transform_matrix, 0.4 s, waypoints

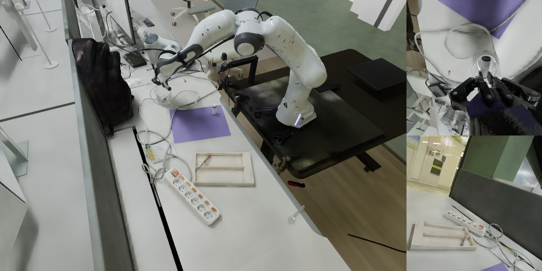R 563 -480 140, -15 -23 -96, 95 24 -20, 22. Camera 826 691 1018, -26 -60 -75, -92 40 0
matrix: -0.276 0.950 -0.149 0.563 0.944 0.239 -0.227 -0.480 -0.180 -0.203 -0.963 0.140; gripper: 0.022

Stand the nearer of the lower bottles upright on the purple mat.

matrix: -0.071 0.997 -0.011 0.480 0.957 0.065 -0.281 -0.319 -0.280 -0.031 -0.960 0.091; gripper: 0.000
